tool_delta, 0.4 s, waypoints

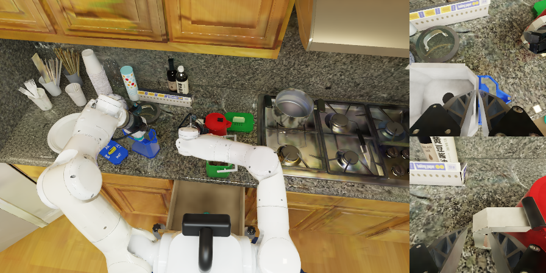R -37 1025 748, 7 66 75, 100 1 -10, 26. L -262 917 655, 21 88 42, 89 0 -46, 3. Camera 1113, 1 83 55, 100 -1 0

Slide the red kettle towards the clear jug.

R500500500500500500496 L498500502500500500497
